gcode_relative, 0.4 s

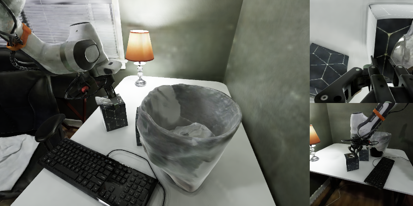R 667 -26 130, 16 -14 -98, 65 76 0, 19. Camera 173 -432 522, 78 33 -53, 39 -92 -1

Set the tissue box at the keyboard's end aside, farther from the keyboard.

G91 G1 X-1.5 Y0.3 Z18.2 A0.0 B0.0 C0.0 S0.2
